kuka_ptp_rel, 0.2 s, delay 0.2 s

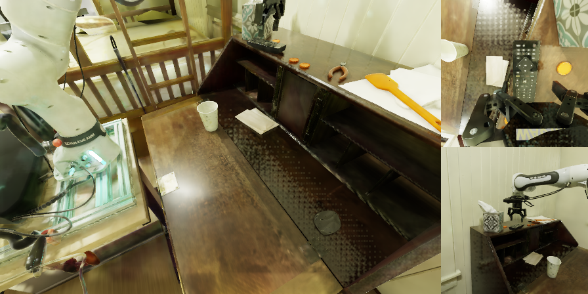R joints -16 45 32 -56 -23 96 84, 751 13 311, -1 -1 -100, 96 29 -1, 88. Camera 238 -633 526, 25 65 -72, 89 -45 -8

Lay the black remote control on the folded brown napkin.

PTP_REL {A1 -0.04, A2 -0.01, A3 -0.34, A4 -1.11, A5 0.11, A6 1.14, A7 0.08}
GRIP(87.2)
